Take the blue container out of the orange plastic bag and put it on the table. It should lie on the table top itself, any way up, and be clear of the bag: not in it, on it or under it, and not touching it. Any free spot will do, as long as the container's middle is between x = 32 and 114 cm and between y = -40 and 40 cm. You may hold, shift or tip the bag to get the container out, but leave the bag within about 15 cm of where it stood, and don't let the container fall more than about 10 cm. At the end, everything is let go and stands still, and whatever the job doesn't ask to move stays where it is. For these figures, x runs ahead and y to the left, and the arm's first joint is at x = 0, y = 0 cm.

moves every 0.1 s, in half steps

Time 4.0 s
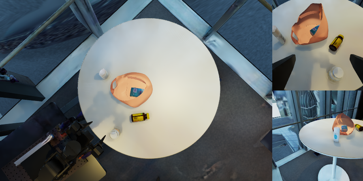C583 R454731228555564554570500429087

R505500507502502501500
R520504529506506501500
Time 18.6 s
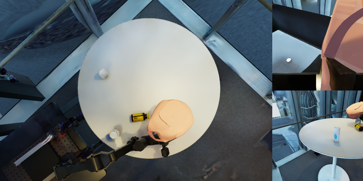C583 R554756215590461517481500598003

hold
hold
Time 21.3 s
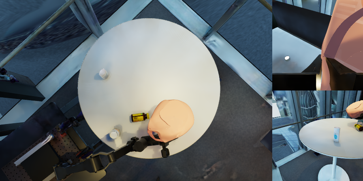C583 R553751215590459517485507599003

R481456505468518487497
R474458513469518490497
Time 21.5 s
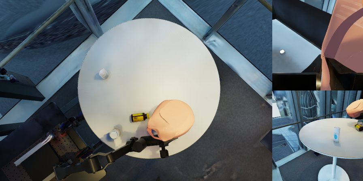C583 R551747216589457517491519598003

R471460523468516492497
R470460525467516493497
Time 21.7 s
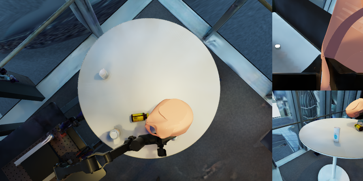C583 R548743219589457517496530595003

R468458528467516493497
R468458533466516495497
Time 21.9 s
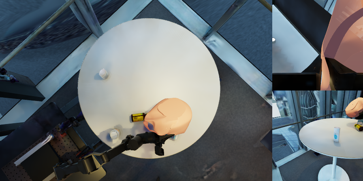C583 R545738222589457518502542591003

R467456534466516495497
R467456539465514497497
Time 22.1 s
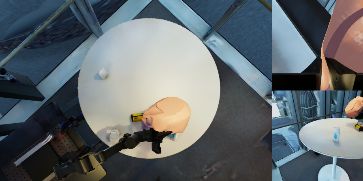C583 R542734226589458519506553585003

R466458541464514499497
R466456545464512499497
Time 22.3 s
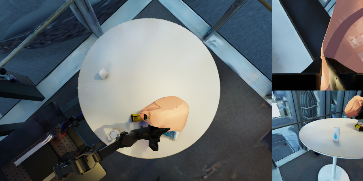C583 R539730230589460521510563577003

R467458548463510500497
R468458549463510500497
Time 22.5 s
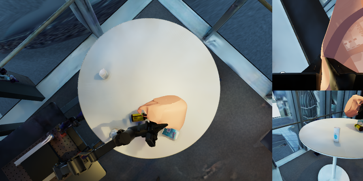C583 R536727234590463523512570570003

R467458552462508502497
R467454555462508502497
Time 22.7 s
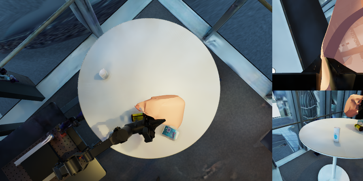C583 R532722241591468526513581557003

R467452555464506503497
R467452555465504501497
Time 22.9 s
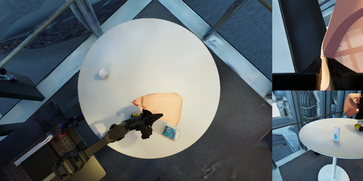C583 R529717247592472529512588546003

R469454556462502502497
R470452559462502502497
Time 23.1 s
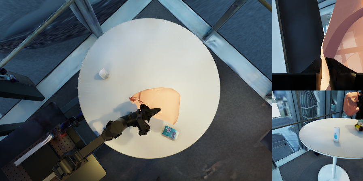C583 R526713253592477532511593534003

R481468535477502501497
R491486511494500499497
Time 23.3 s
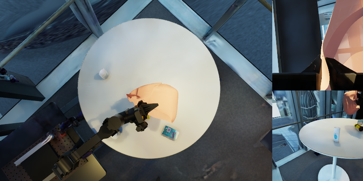C583 R524710257592480534512596527003

hold
hold
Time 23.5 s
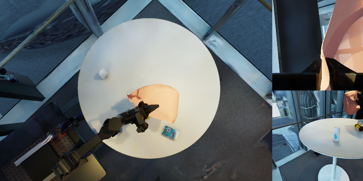C583 R525710256592479533512595527003

hold
hold
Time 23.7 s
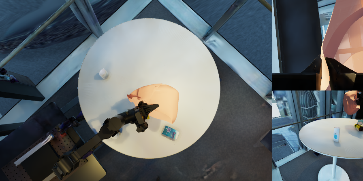C583 R525711256592479533512596527003

R500504504497500501497
R498516515488500500497
R494528531479500500497
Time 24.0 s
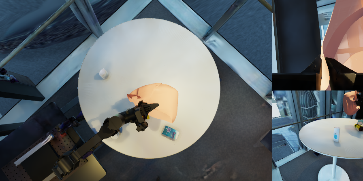C583 R524713258592481534511597523003

R490546547469500499497
R484558558460500498497
